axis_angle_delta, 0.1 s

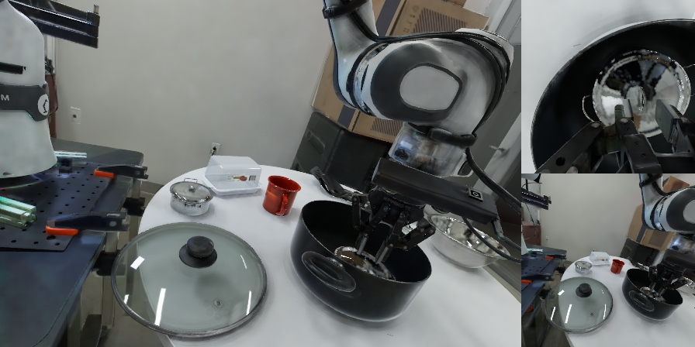R 618 -199 102, 0 1 -100, -80 60 0, 25. Camera 274 -510 335, 31 88 -35, 94 -22 27

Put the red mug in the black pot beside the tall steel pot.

position: -0.9 4.2 3.0; rotation: -0.08 0.15 -0.98 3.0; gripper: 3.0
